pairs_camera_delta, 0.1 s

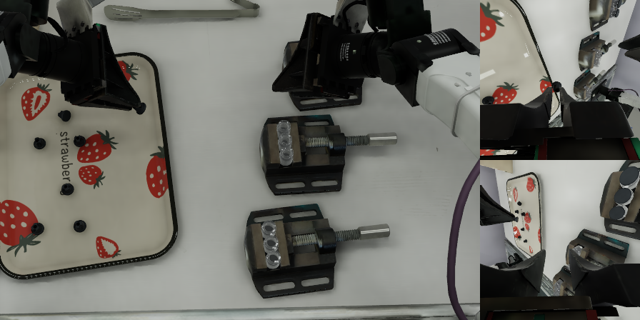R 71 -108 820, -68 -8 73, 72 7 69, 40. L -162 -90 835, 64 8 77, 77 -18 -62, 10. Camera 857, 2 -37 -93

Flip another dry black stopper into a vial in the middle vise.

R: position x=-23 y=+7 z=-33 rotation rx=-2.6 ry=-14.9 rz=+8.4 grip=-1 | L: position x=+34 y=+1 z=-45 rotation rx=+1.8 ry=+16.1 rz=-7.5 grip=-10
